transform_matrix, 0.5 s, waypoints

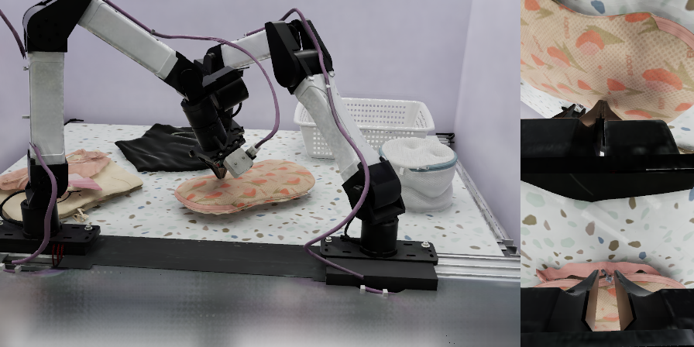R 349 21 39, 16 11 -98, 57 -82 0, 24. L 216 5 69, 23 -32 -92, -64 66 -39, 0. Camera -948 -181 547, 92 8 -37, 9 -100 1
right matrix: 0.808 0.568 0.155 0.349 0.558 -0.823 0.107 0.021 0.188 0.000 -0.982 0.039; gripper: 0.024
left matrix: -0.731 -0.644 0.226 0.216 -0.680 0.661 -0.318 0.005 0.055 -0.386 -0.921 0.069; gripper: 0.000

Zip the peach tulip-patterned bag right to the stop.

right matrix: 0.814 0.560 0.156 0.349 0.549 -0.829 0.112 0.021 0.192 -0.005 -0.981 0.041; gripper: 0.000
left matrix: -0.734 -0.651 0.191 0.210 -0.677 0.678 -0.286 0.013 0.057 -0.340 -0.939 0.058
